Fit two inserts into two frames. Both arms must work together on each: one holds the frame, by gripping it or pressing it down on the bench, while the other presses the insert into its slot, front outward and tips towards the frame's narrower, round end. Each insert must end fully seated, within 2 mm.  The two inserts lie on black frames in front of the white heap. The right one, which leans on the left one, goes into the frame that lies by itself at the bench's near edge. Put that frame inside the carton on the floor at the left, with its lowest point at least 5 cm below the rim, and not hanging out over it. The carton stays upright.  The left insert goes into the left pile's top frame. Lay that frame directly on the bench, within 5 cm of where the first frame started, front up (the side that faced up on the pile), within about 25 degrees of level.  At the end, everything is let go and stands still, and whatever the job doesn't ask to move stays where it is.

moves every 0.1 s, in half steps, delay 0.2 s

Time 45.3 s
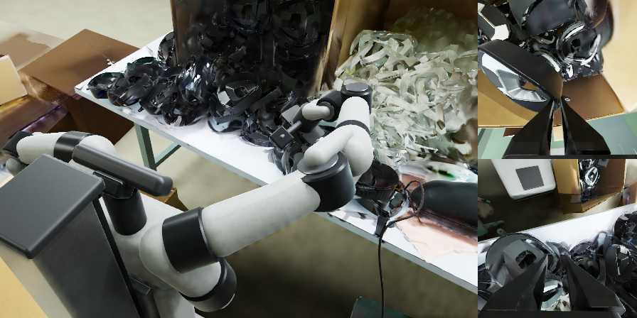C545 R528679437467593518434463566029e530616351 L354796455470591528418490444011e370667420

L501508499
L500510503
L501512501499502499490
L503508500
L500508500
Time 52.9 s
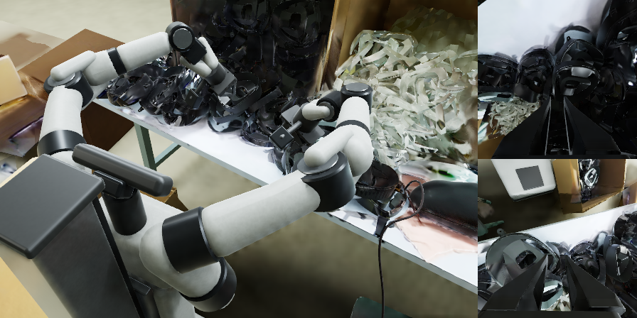C545 R528679437467593518434464566029e530616351 L493672489539583540441489580022e403631433

L512500505
L510498505500504500500
L510500505
L510500505500504500500
L508500503
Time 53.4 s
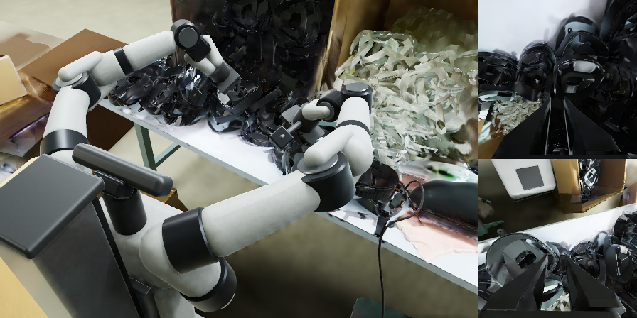C545 R528679437467593518434464566029e530616351 L496671490540583539443489582022e406632434

L504500502
hold
hold
hold
hold
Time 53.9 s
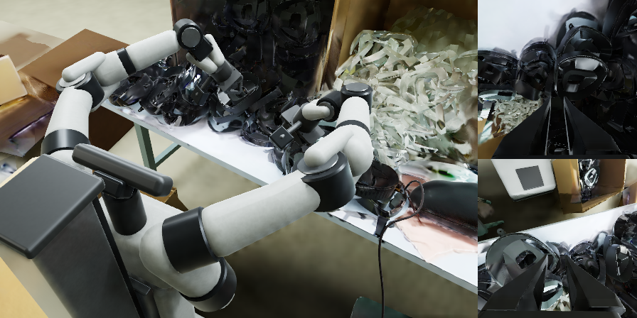C545 R528679437467593518434464566029e530616351 L497671491541583539445489582022e408633435

hold
L512520508497500503500
L520536514
L524540508
L521532505497502503500
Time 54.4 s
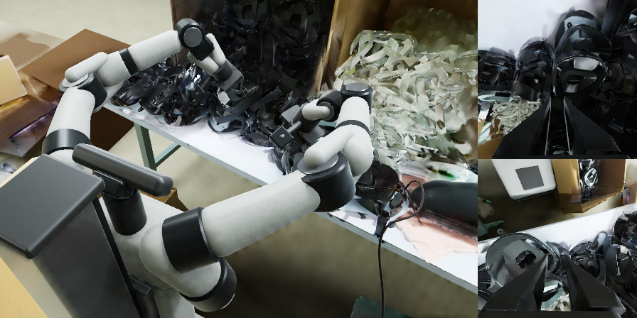C545 R528679437467593518434464566029e530616351 L498673492540583539444488582022e410634435

L516524509
L515520505
L511516503
L508512506
L508510506e507496496
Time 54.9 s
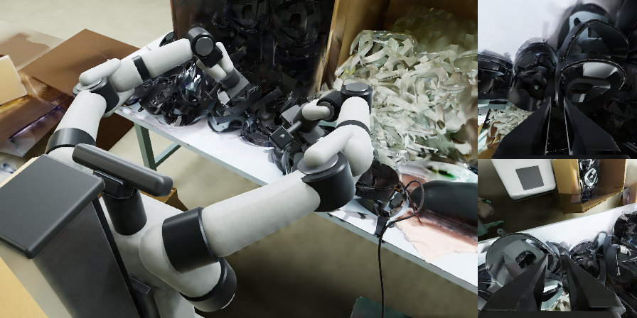C545 R528679437467593518434464566029e530616351 L502681494538585537446489583022e415638437

L508508506e507494496
L507508505
L508504503
L507508505
L504508504
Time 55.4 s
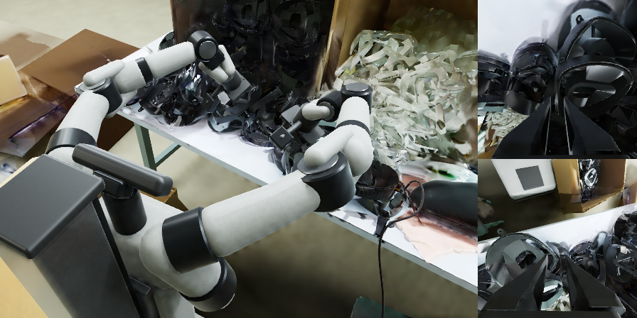C545 R528679437467593518434464566029e530616351 L503683495539585536445489583022e417638437

L504506502
L504502502
L504502502501500499478
L501502501501500499478
L501502501500500500492
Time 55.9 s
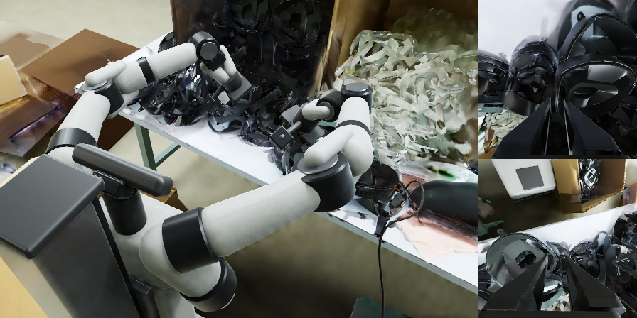C545 R528679437467593518434464566029e530616351 L504684496539585536445489583015e418638437

L499502501500500500494
L500502500500500500494
L500502500500500500494
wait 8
L495468488500496500494
L490436477499494499494
L490440477497480500494
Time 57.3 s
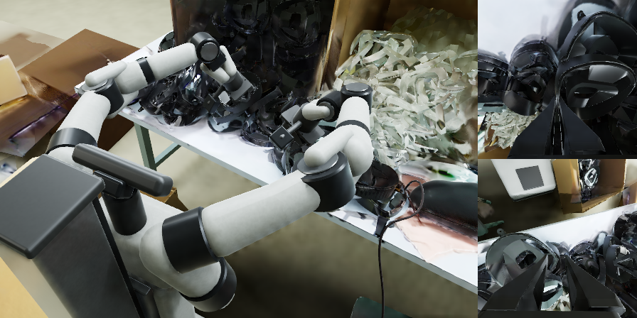C545 R528679437467593518434464566029e530616351 L504684496539585536445490583006e418638437

L491462487499468501494
L491486490497464503494
L491488487496462501494
L491480487497462500494
L491478487500464500494
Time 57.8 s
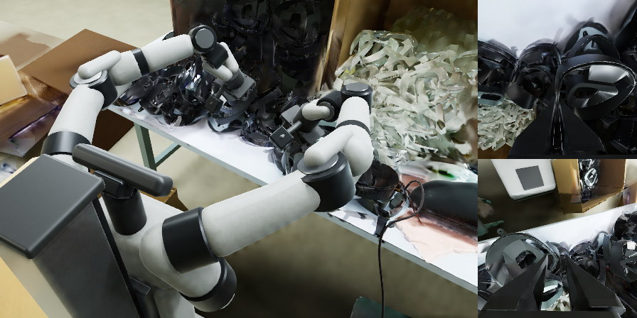C545 R528679437467593518434464566029e530616351 L502678490529587540428493569006e416630433

L491484484499464501494
L494488478496464501494
L495486480497464500494
L494488481497466500494
L494490481496466501494
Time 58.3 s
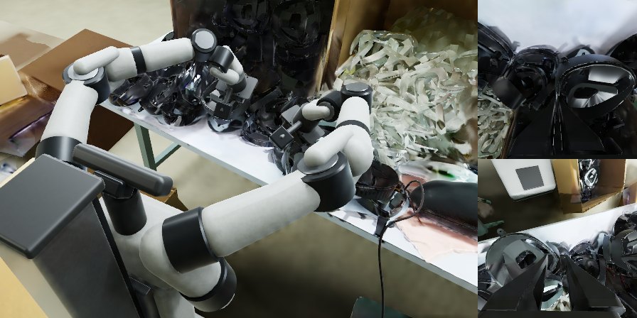C545 R528679437467593518434464566029e530616351 L500678486513589543409494540006e416624429

L492492483496464501494
L497494481496464501494
L500496479494466500494
L501498480494466500494
L502500482496466501494
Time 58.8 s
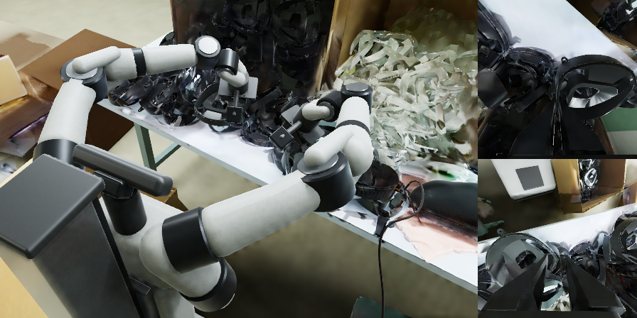C545 R528679437467593518434464566029e530616351 L497678482498591541400495507006e416621427

L502506482496466501494
L503512479494468500494
L501520483496468498494e523490487
L501524489497466497494e528490486
L507522496499466496494
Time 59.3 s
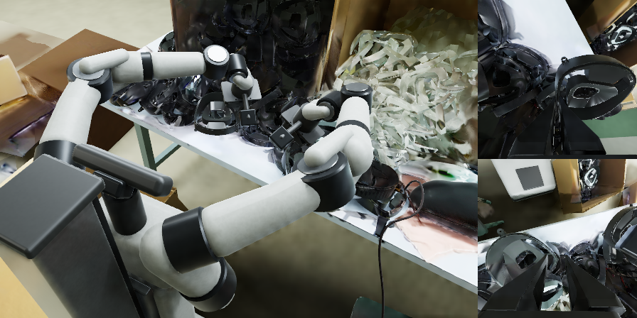C545 R528679437467593518434464566029e530616351 L496682479485593534404494474006e420621426

L511522501497466494494
L508530500496466496494
L503540497493464498494
L501540499493464498494
L504536499495466497494e540512497
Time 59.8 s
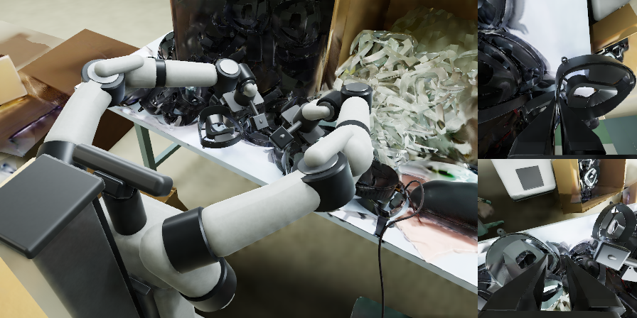C545 R528679437467593518434464566029e530616351 L496690480479594526417496445006e427622425

L504538496495466497494e540512494
L510528499499468496494
L514514498499480496494
L510514496497492497494
L510514496497494497494
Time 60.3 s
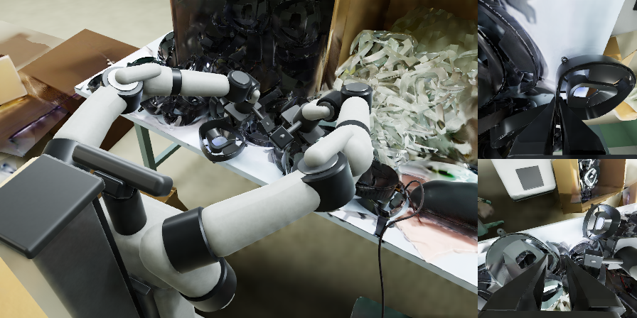C545 R528679437467593518434464566029e530616351 L494700481473595515438495422006e434627426

L509514498
L510508496
L510504496e513494491
L509504498e513494491
L510502499
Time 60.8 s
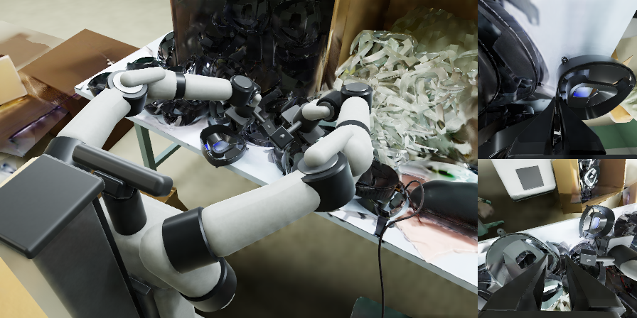C545 R528679437467593518434464566029e530616351 L494704480473595513442494419006e436629427

L511502498
L513504496
L510502496
L510502496
L510502496
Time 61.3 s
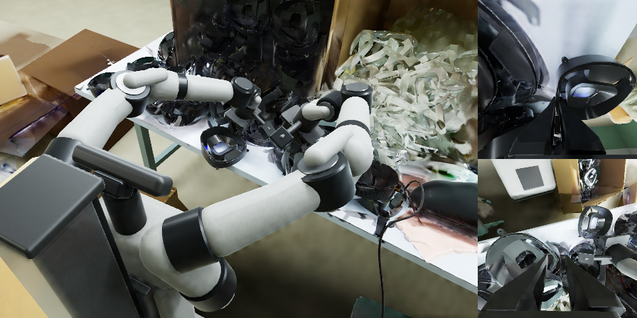C545 R528679437467593518434464566029e530616351 L494706481473595513442495419006e438629426

L509502495
L509502495
L509502495
L507502496
L507502496
L506502495
L503502495
L503502497
R508500503498508504500 L501502499499500499516
R517500507495516507500 L502502496499500499516
R524502508492522509500 L500502497500500500513
R522506507492520509500 L501494501
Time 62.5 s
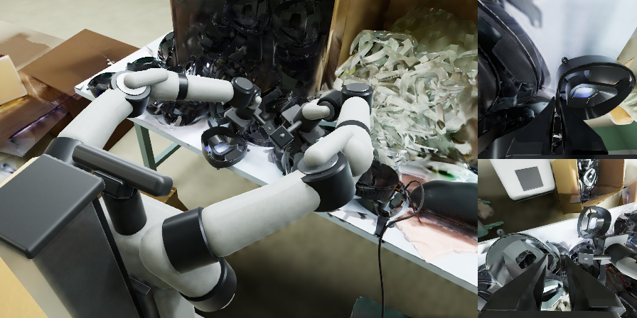C545 R528678437466592518436463568029e531617352 L495706481474596513442495419014e438629426

R517506507494516508500 L503482500501504499500
R512504505495512507500 L503470500501506499500
R511502503497510505500 L504464499501508499500
R511504503497510505500 L501464501501508499500
R508502503497508503500 L497476500
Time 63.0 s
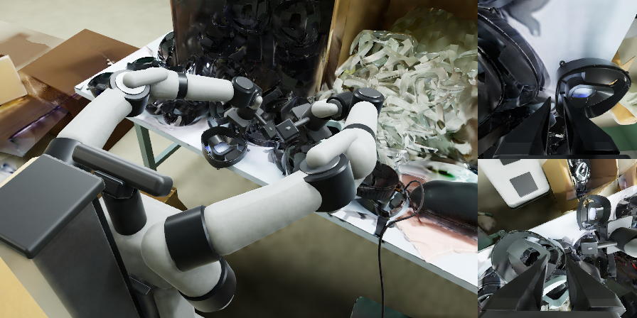C545 R533678439463591519448463577029e531618352 L497704480475596514439496421021e437628426

R514502504496514504500 L491482502500516497511e482478492
R519502507494518508500 L486486502502530496511e463474495
R525502507494520511500 L478486509503534495506
R525504507494522511500 L474490513503534495500
R521502508494522511500 L469492517506534495500
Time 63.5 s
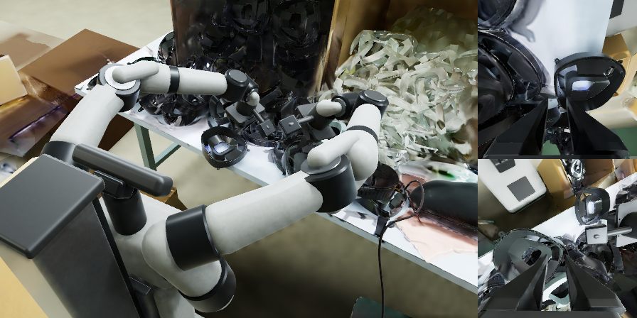C545 R536679440461590519459464584029e532619353 L497700478481597518425498434031e432623424

R524500508492522509500 L471492515505534493500
R525500507492520509500 L472492514503534495500
R522500507494520511500 L469494514504534496500
R521500508495520510500 L470496511503534495500
R524502508495522510500 L472494511505534493500
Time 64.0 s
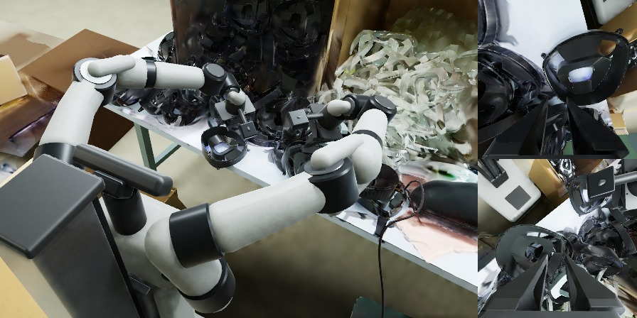C545 R541679442457588521477467592029e533621354 L493698480495597524407504462031e420621425

R525500507494522511500 L471494513505532493500
R524500506494520511500 L470496511503534495500
R525500507494520511500 L472496511503534495500
R524500508494522511500 L472498511503534495500
R522500507492522509500 L472498511503534495500
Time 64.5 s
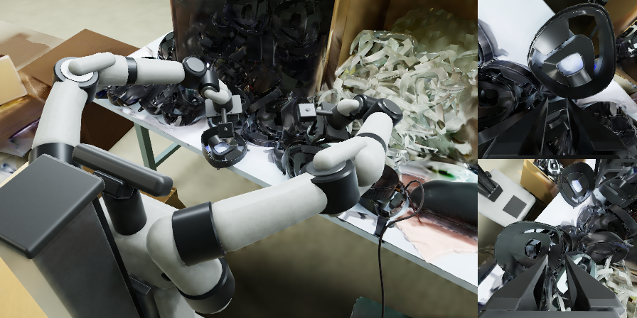C545 R546679444454586524496471596029e534622354 L488697480509596525401511495031e411620424

R519500507492520509500 L472496514503532495500
R522500510495520510500 L474492516505532493500
R519502510494520511500 L475494511503534495500e474514510
R519502510494520511500 L472496511503534495500e475518511
R519500510495518510500 L472500511502532493500
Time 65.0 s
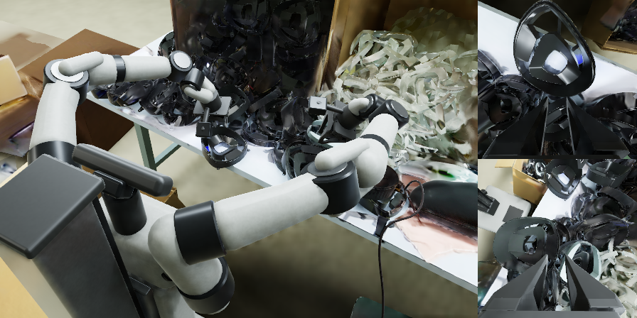C545 R552679446453584528516477596029e535623355 L484697481522595522406515529031e406621425

R511500506495510507500 L477502510500516497500
R510502505495510507500 L482498510502514496500
R511502506497514508500e507508499 L485496508503524495500
R512500505497514508500 L480498510503522497500
R516504499497512505500 L478502509501518499500
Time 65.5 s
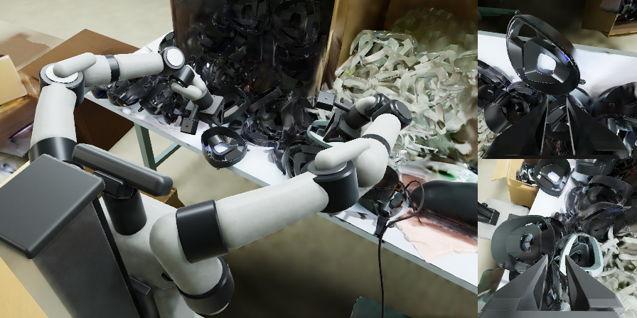C545 R556679449451582530529483594029e535625357 L481696481532593516417520551031e403624427

R516506499494512505500 L483500508500518497500
R514504501495512507500 L483498508502516496500
R513502502497510505500 L484500509503514497500
R505500506497508505500 L483500508501512499500
R505500506497508505500 L489500502501514499500
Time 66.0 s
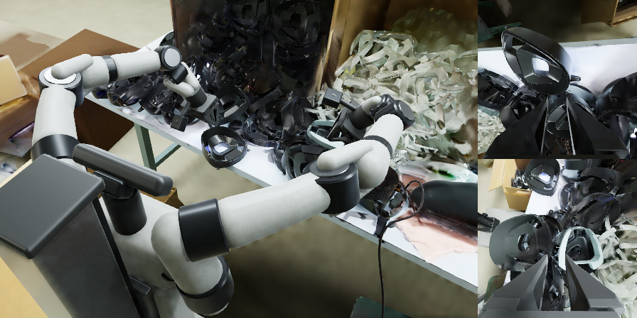C545 R559679449451581532540488591029e536626357 L477696483537592511428522566031e401627428

R507500505498508507500 L487500504501514499500
R508500503498510507500 L486500505501514499500
R508502503498510504500 L486500505501514499500
R507500505498508504500 L486500502501514499500
R508498506498508504500 L486500502501514499500
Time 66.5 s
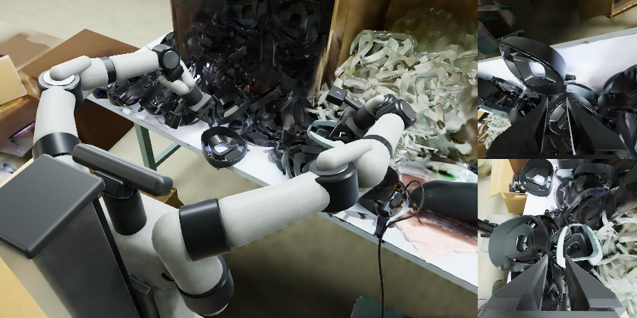C545 R561679450450580534546491588029e536626358 L476696483541591506438522575031e399629430

R511500506497510505500 L487500504501514499500e481528512
R508502506498510507500 L486500505501514499500e478534514
R507502505498508507500 L483506505499512499500
R504502502498504504500 L483512502
L491504502
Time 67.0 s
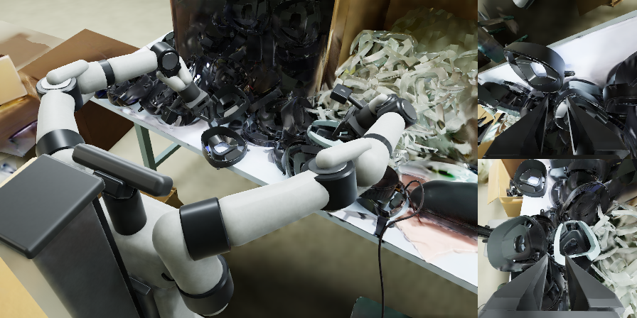C545 R563679451450579536552494585029e536626360 L474694483544590502450523583031e397634432

L496496504
L496496504
L496496504
L496496504
L497498503
hold
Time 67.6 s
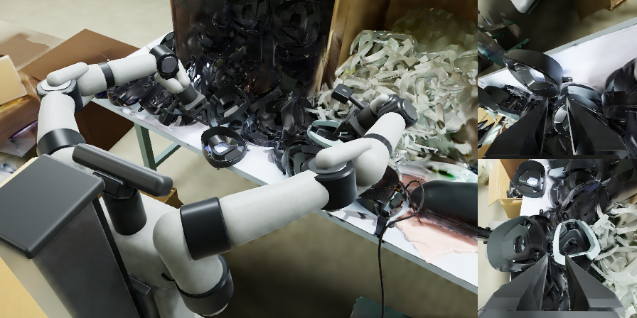C545 R564679451450579536553495584029e536627360 L473696483543590500451524584031e396635432

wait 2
R493508504 L501508501
R488518508 L504514502
R485522510500502500500 L507518502501500501500
R484524509 L507522502e498528513
R487522509 L508522500e496534514
R491516508 L502524496
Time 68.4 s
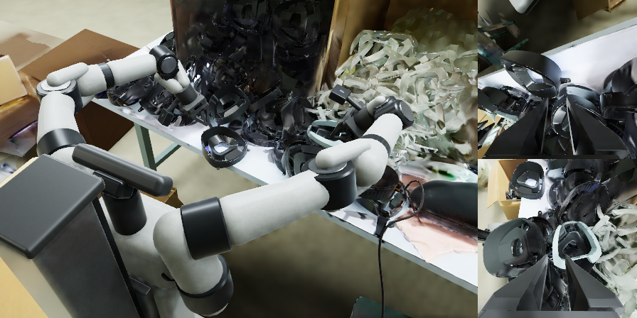C545 R562682453450578537554496584029e536627360 L473697484543590501450523584031e396636433

R490516507 L494526500
R490516507 L499518501
R491516505 L501514501
R491516505500502500500 L504516502e498526510
R493514504 L503516503e497530511
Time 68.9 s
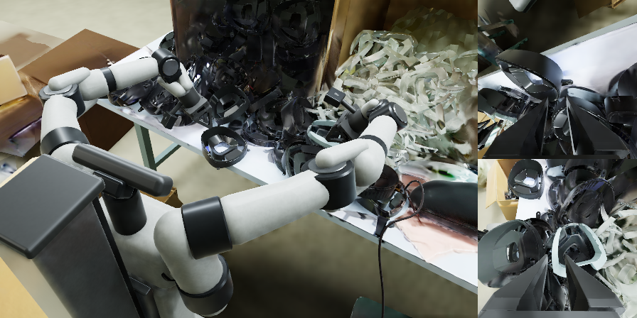C545 R560685454450578537554496584029e536628361 L474699484543590501451523584031e396640434

R493512504 L501518499
R496512504 L497518497
R494512503 L501512499
R494512503 L503512497
R493510504 L503514500
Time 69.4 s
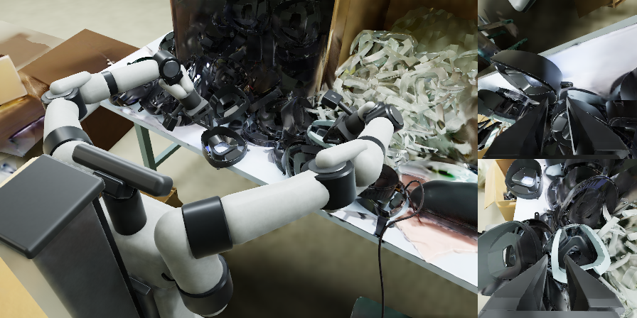C545 R558687455450578537555496583029e536629361 L475701484543590501451523584031e395644436

R494510505 L504514499e501522507
R493512504 L504514499e502524509
R493512504 L504518496
R494512503 L503518497
R496512504 L506514497
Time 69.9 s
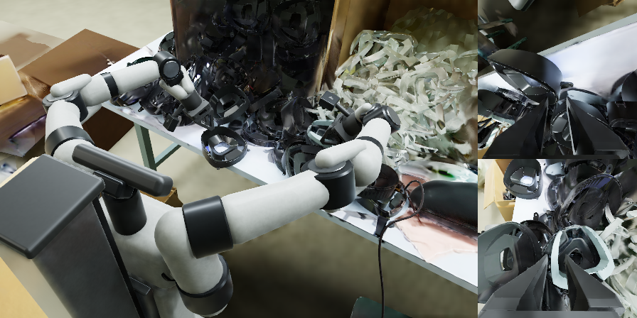C545 R557689456450578537555496583029e536629362 L475702484543590501450523584031e395646436

R494512505 L506514497
R494510503 L504512499
R497506500 L503510500
R500504500501500499470 L503508500500500503468
R500502500501500499470 L503508500500500503468
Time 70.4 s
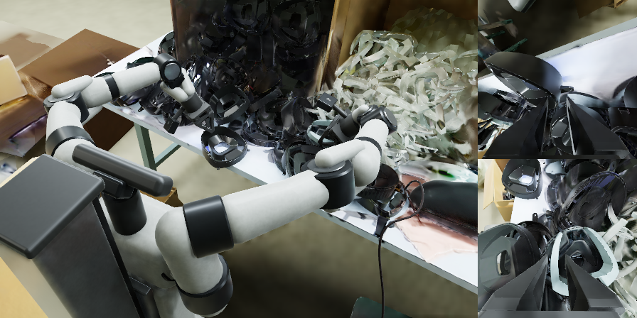C545 R556691457449578537555496583029e536630362 L475704484543590501450523584031e395647437

R500502500500500500486 L504506499501500501483
R500502500500500500490 L500508500500500500491
R501502499500500500490 L501504501500500500491
R501502499500500500490 L501504499499500501491
L501504499
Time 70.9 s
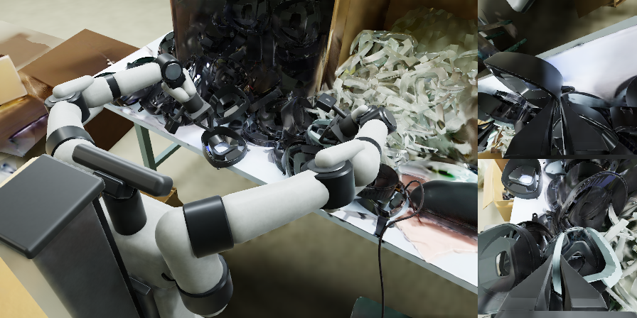C545 R556691457450578537555496583011e536630362 L476704484542591501451522584010e396647437

hold
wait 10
R496488498 L499502499
R495478497 L500500497
R492468497499502499490 L500498497
R492460497 L502498496500498500491
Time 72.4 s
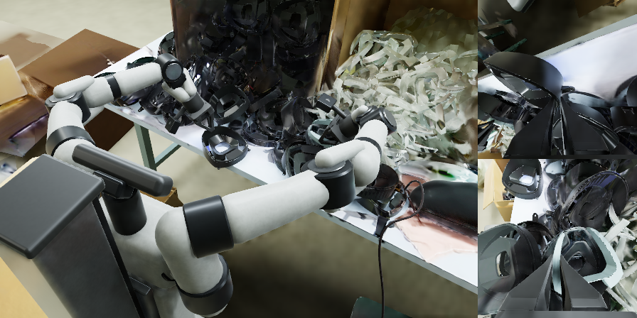C545 R556691457449578537555496583011e536629362 L476704484542591501451522584010e396647437

R493454498 L503496497
R495456497500502500490 L501496499
R492460494 L500494497
R492462497 L502494496
R483468496499504499490 L503494495500498500491
